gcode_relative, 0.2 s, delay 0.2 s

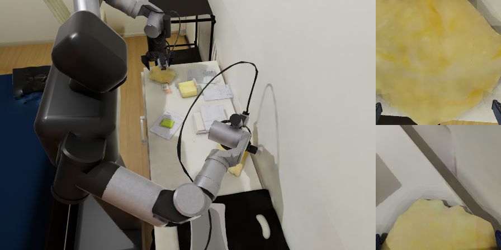R 511 -20 12, 36 47 -81, 81 -59 2, 103. L 228 493 33, -2 9 -100, -99 -13 0, 103. Camera 222 -541 879, 9 60 -80, 99 -15 0

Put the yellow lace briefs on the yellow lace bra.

T1 G91 G1 X0.0 Y0.0 Z0.0 A0.0 B0.0 C0.0 S103.4
T2 G91 G1 X-0.1 Y0.0 Z-4.4 A0.0 B0.0 C0.0 S103.4
